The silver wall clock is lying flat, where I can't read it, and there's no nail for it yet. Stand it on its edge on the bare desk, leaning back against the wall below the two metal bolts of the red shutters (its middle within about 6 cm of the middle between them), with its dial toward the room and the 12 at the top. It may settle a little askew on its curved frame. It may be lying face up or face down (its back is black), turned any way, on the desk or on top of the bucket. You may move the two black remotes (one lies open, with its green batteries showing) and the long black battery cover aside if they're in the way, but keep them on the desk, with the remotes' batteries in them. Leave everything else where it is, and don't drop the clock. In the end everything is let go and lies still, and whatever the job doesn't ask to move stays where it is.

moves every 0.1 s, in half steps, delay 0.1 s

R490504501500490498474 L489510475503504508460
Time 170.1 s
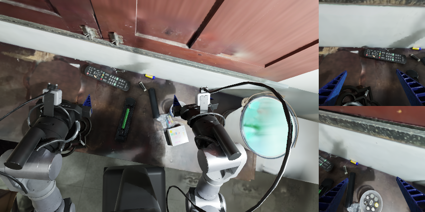C578 R553666285484559579598500520104e568661182 L448669283513560579599498486103e437662175

R480508504502480498474 L477522450506508516460
R477512508502478498486e558488500 L477524450506512523471e439482416
R473516507500480496500e567484503 L484518461507514529491e429474429
R458524506499478494500 L486518461507516533500
R445524510502476496500 L488520459509518531500
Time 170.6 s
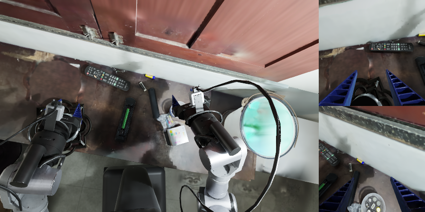C578 R547669287472559576593497536079e577659183 L443673273509557582595519477061e428659159

R439526512502478498500 L486520455509516531500
R439526514500480498500e518492522 L483522453507516531500e470458423
R435528512500480498500e519490526 L485522451507516531500e472452424
R437530514502480496500 L483524447507516531500
R435532512500480498500 L484526443507516529500
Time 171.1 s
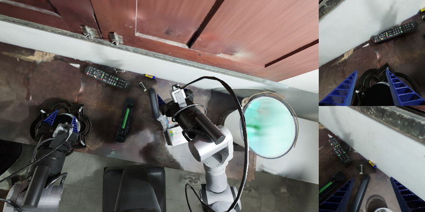C578 R531675290460559570584494553079e579658187 L439677262505551586581548467061e422649140

R435530514500482498500 L482526443507516531500
R435530514502482498500 L482530441507516531500
R435530514502482498500e497492534 L482530439507516531500
R437530512500484498500e500488538 L480532438505516532500
R437530514500482496500 L482532437507516531500
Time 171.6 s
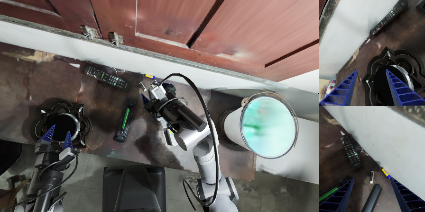C578 R515683294450559563574492566079e576657194 L434682249505544590557572462061e423635122

R437532514500482496500 L482530437507514531500
R437534516502482498500 L480532436507514529500
R439534516502482498500 L480530438507514529500
R441536516500482496500e489480549 L478530438507514531500
R441534516500480496500e489474553 L480530442507514531500
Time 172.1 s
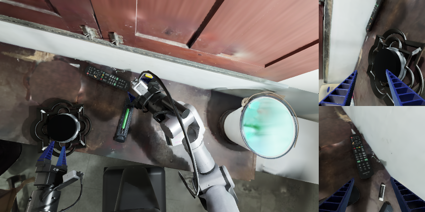C578 R499691297442560555562490578079e572654204 L430688234506537593528588462061e433626113

R446538519502478496500 L480530444507514533500
R454538519502478496500 L483530445507514531500
R463534516500480496500 L483528447507512527500
R481520510500488498500 L486520465504506516500
R491514507500492498500 L489522475
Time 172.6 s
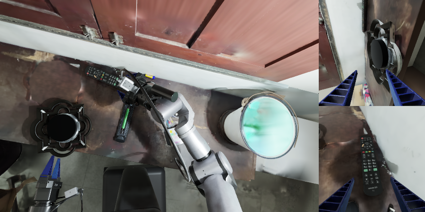C578 R487699301434561544546487588079e567648216 L427694221509532594499595468061e443626111

R490512505500492498500e502482524 L494524479
R491510507500494498500e502480524 L492526479
R497510506502494498500 L492520483
R496508502 L493514487
R496506502500498500500 L495512490
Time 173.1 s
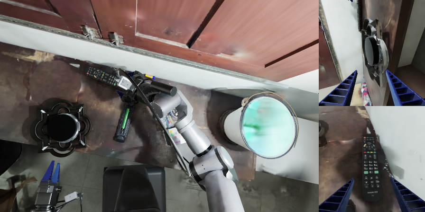C578 R485702303432562540540486590079e566645220 L425700215509532594497595468061e444627111

R494502503 L497510492
R496502504500496498500 L497508492
R496504502e506486516 L495508492
R496504502e507486513 L495508492
R500506502502498498500 L497508494
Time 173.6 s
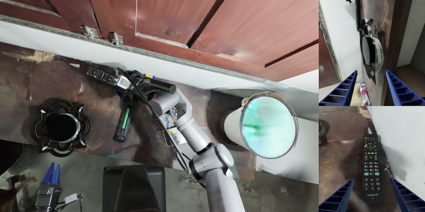C578 R483703303431562538538487591079e566643222 L425702213509532594497595468061e445628112

L498504496
hold
hold
hold
R498512504 L504514520
R497522506 L508528537
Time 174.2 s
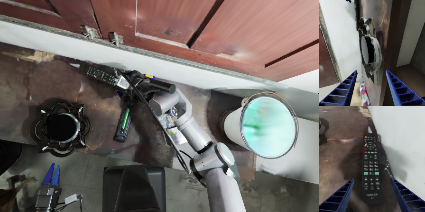C578 R483704303431562538537486592079e565642223 L424703213509532594497595468061e445629112

R496518502 L509522529
R496518502 L507512525
R494520505e489488513 L505510530
R496518504e493486515 L507504529
R501520506 L504502524
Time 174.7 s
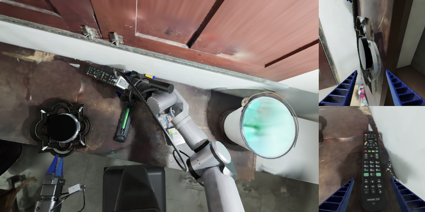C578 R482708304431562538538486592079e562641224 L425707221508532594497595468061e444635116

R498520502 L504500520
R496518500 L504500518
R498512504 L504500516
R498506504e497488510 L503500510
R500504504e499488512 L503500510
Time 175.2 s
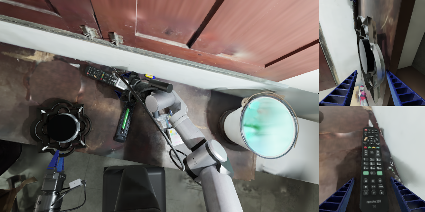C578 R481713305431562538538486592079e559641225 L426707225508532594498595468061e442637118

R502510502 L503500510
R500512500 L503498512
R496508500 L503500512
R498504502 L503500510
L502500504
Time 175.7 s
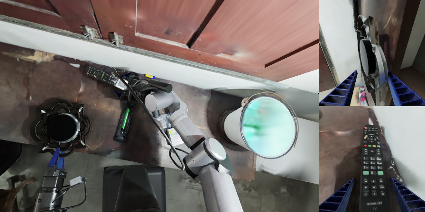C578 R481715305431562538537486592079e558639226 L426707228508532594498595468061e442637118

hold
hold
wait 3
R500500500500500500460
R500500500500500500460
R500500500500500500460
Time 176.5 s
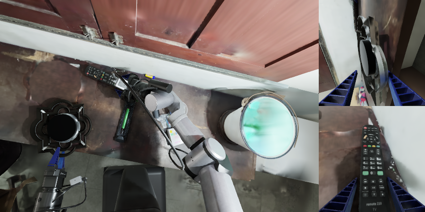C578 R481715305431562538537486592058e557639226 L426707228509532594497595468061e442638119

R500500500500500500460
R500500500500500500460
R500500500500500500460
R487464491
R474426480
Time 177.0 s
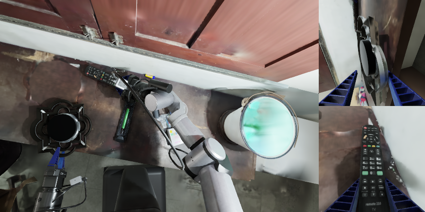C578 R481714305432562538539486591051e558639226 L426707228509532594497595468061e442638119

R456440458502492502490
R448472441502492502490
R460496442
R460500444500494500490
R458502442
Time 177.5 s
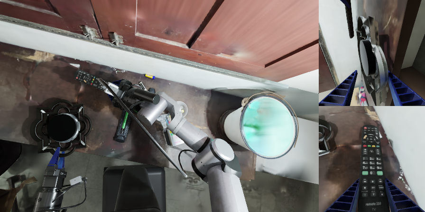C578 R472704295431562537537486592051e565640225 L426707228509532594497595468061e442638119

R460502444
R476502464
R486516479
R490530485
R492534485500498500490
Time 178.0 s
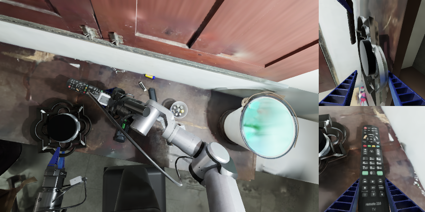C578 R465706286430562536535486593051e563644222 L426707228509532594497595468061e442638119

R497526488e494498503
R497522490e496496504
R495516494
R495512494
R495510494
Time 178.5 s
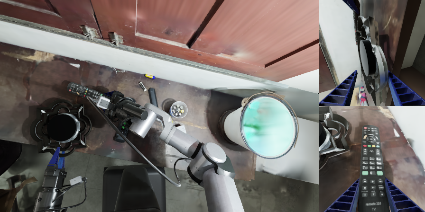C578 R464712284430562536535486593051e562644221 L426707228509532594497595468061e442638119

R498508496
R500512496
R500512496
R500512496
R500506496e501492508
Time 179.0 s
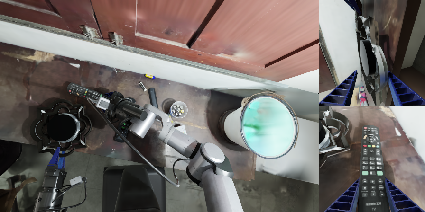C578 R463714284430562536535486593051e561644221 L426707228509532594497595468061e442638119

R500502496e501492508
hold
hold
hold
hold
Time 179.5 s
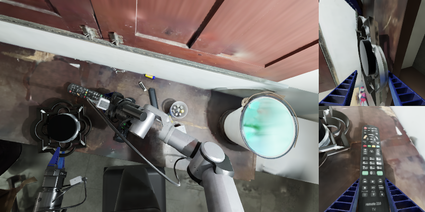C578 R463715284430562536535486593051e561644222 L426707228509532594497595468061e442638119

hold
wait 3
R500500500500498500523 L500498500500502500460
R500500500500498500523 L500496500500502500460
R502486504500500498518 L500492500500500500460
R502476502 L500492500500500500473
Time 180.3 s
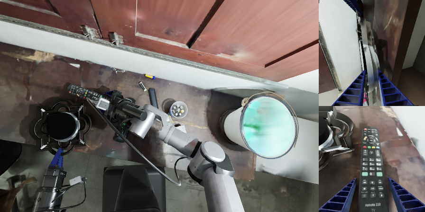C578 R463714283430562535534486593070e562643222 L426707228509532594497595468026e441637118

R502446498 L500492498500500500476
R508432495 L500490496498500500476
R506444495 L500492496498500500477
R517452490498500502500 L500484496e507490491
R535450488496502502500 L500474496e507484487
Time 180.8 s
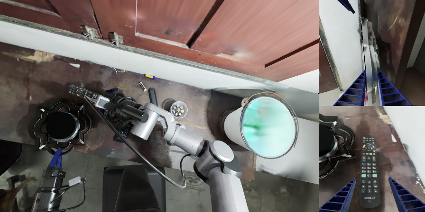C578 R465702283430562535534486593071e568641223 L427704228510532594497595468024e441635117

R545448487496502504500 L496456498
R543450484 L498446498
R549454485496500502500 L500436498500500500480
R553456487496500502500 L502428500502500500480
R553464489496502502500 L502424500502500500480
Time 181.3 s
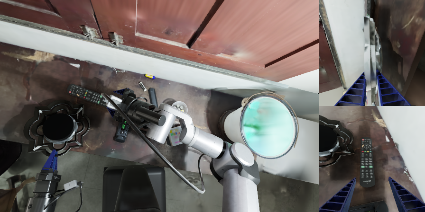C578 R478689280429562535537490593071e582637222 L426691228509533594497594467021e439627112

R549470489 L502424500
R535480490 L500444500
R541478492498500502500 L502462504497504486490
R553472489496500504500 L502470504489508471490
R561470492496502502500 L507466511489510469490
